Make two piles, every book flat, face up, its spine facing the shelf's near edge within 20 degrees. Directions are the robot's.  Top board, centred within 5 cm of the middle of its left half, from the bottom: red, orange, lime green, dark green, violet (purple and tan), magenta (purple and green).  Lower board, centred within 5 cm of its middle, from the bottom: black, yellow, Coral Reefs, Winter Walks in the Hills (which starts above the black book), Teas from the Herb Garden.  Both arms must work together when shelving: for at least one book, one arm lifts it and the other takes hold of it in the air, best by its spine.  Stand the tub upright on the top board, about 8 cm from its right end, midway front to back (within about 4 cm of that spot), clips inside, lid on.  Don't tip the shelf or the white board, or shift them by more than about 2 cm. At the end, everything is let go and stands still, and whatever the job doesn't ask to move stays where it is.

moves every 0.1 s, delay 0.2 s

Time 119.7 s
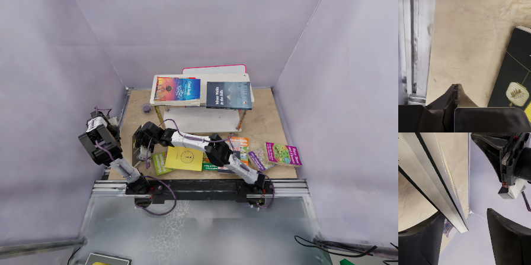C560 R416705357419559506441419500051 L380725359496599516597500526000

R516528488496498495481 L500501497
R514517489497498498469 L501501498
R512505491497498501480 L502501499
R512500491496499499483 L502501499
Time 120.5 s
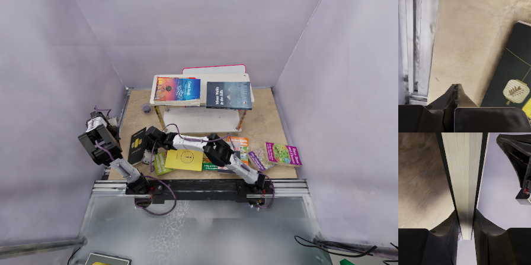C560 R419715356421561507439421498016 L379725358495599515597501526000

R512500490494499496490
R512499489494499496490
R511500490494499496490
R509501491494499497490
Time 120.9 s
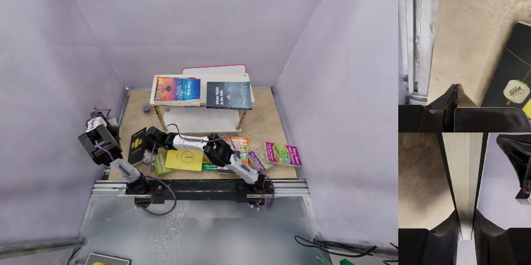C560 R420715356421561506439421498016 L379725358495599515597501526000

R506502493495499498490
R503504495496499499490
R501505496497499499490
R500505497
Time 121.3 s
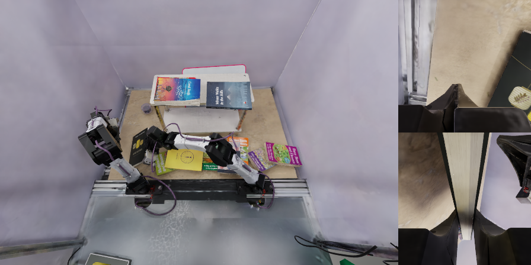C560 R422714355422563504437422501016 L380725358495599514597501526000

R500505497
R500505498
R500505499
R500505499
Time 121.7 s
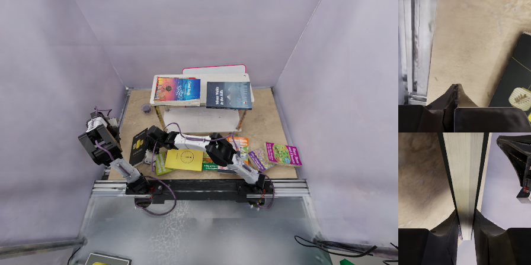C560 R422713355422563503437422501016 L380725358495599514597501526000

R500505499
R500505499
R500504499
R500504499
R500504499
R500504499
R500504499
R500504499
R500504500
R500504500
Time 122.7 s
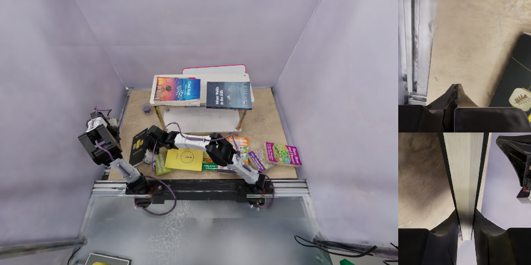C560 R422713355422563503437422502016 L380725358495599514597501526000

R500504500
R500504500
R500505500
R500490500
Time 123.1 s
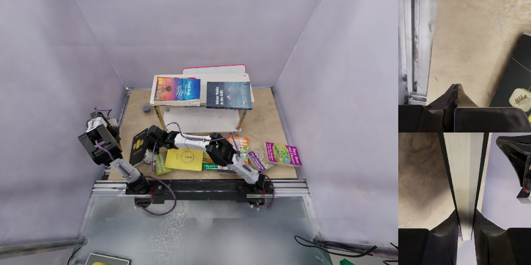C560 R422713354422563503437422502016 L380725358495599514597501526000

R501475500
R509464499502499498490
R517455499505498497490
R519452499507497498490
R524443494511497497490
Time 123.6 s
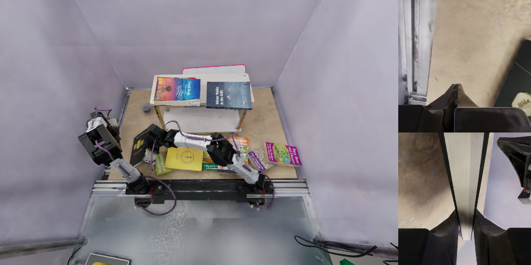C560 R424711354425566501434425504016 L380725358495599514597501526000

R524435490515497498490
R521432489518497500490
R514431493525500501490
R508430501531503504490
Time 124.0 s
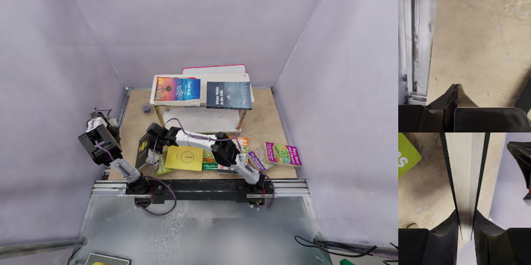C560 R433708348435576498424435502016 L380725358495599514597501526000

R509422506533505508490
R505427513528504511490
R502430519523504513490
R503421519523504516490
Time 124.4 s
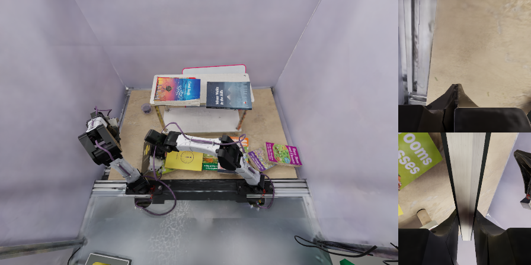C560 R438704342442581507418443493016 L380725358495599514597501526000

R500428518521504516490
R504424516522504516490
R496425514520502518490
R503420509519502519490
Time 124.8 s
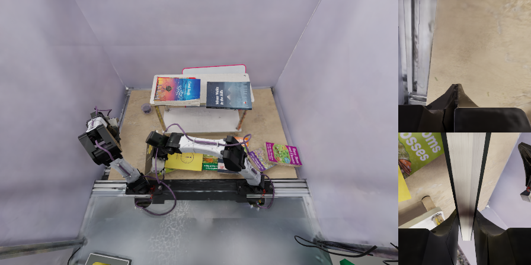C560 R442700342444582513417445491016 L380725358495599514597501526000

R500426511517501519490
R508420509517501520490
R501423512517501520490
R497430513516502519490
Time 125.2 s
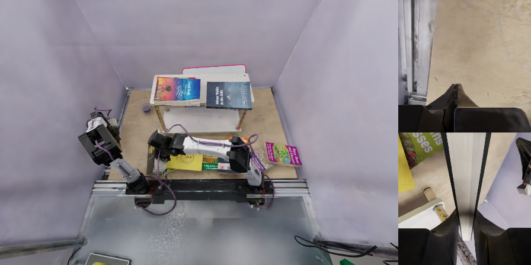C560 R446695340444581516417445489016 L380725358496599514597501526000

R500425510517502520490
R510425507516501520490 L513493498501501496514
R509427507516501520490 L513493498501501496508
R502427511516501521490 L512493497501501497507
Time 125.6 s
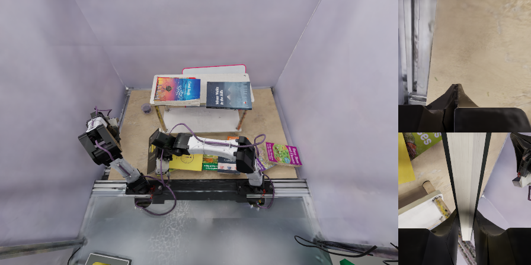C560 R450691338442580517418444488016 L380725358496599514597500526000

R502423511515501523490 L521488494501502494500
R510427507515501522490 L532485492501502491500
R510432507514501520490 L532486492500502491500
R515426505514501522490 L538482492501503489506
